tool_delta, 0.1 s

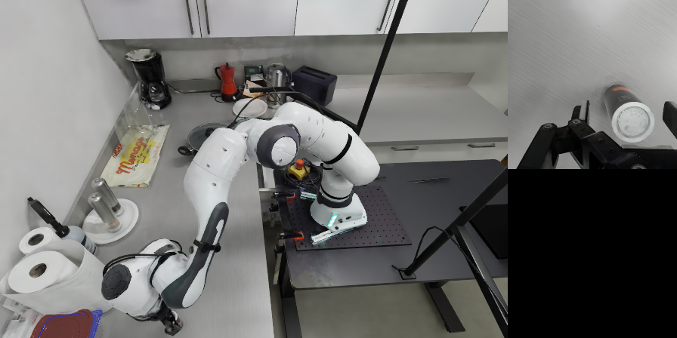R -250 897 241, 13 99 8, 57 -1 -82, 72. Camera 983, 0 72 70, 100 0 0

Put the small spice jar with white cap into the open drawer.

R485504530501498501498
